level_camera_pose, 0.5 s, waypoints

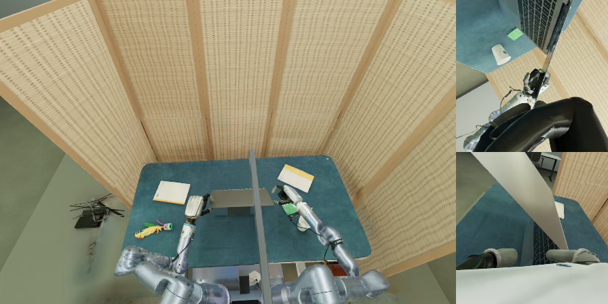R 218 1038 535, -94 35 2, -6 -22 97, 33, tips -10 94 115, -29 126 145, -33 74 91, -46 78 77, -59 77 63. L -93 967 469, 89 37 26, -4 -50 86, 4, tips 2 109 95, 25 117 127, 34 86 85, 42 90 62, 55 91 47. Camera 1272, -2 78 63, 100 2 0
R554759384406535502494478597033t500500500i500500500m500500500r500500500l500500500 L477742367589537526496450586004t500500500i500500500m500500500r500500500l500500500

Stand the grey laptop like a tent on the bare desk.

R554776393406534490491502600039 L477742367589537526496450586000i500499500
